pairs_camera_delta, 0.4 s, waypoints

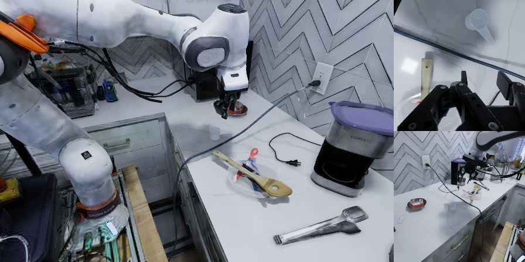R 114 -68 708, 9 63 77, 64 -63 44, 46. Camera 544, -4 -82 -56

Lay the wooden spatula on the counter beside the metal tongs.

position x=-16 y=+81 z=-11 rotation rx=-10.3 ry=+1.5 rz=+5.1 grip=-1
